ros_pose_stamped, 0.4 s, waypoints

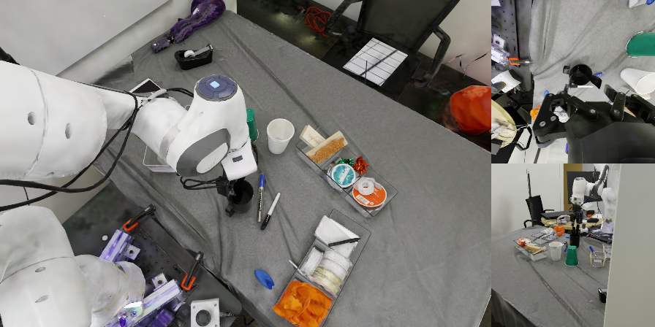R 408 -76 193, 2 -8 -100, 97 24 0, 84. Camera 182 -291 894, 35 29 -89, 64 -77 0
pose: {position: {x: 0.4081, y: -0.0758, z: 0.1934}, orientation: {x: 0.616, y: 0.787, z: -0.026, w: 0.031}}
gripper: {position: 0.0839}

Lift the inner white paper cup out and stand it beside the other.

pose: {position: {x: 0.4437, y: -0.0614, z: 0.2535}, orientation: {x: 0.521, y: 0.853, z: -0.016, w: 0.023}}
gripper: {position: 0.0843}
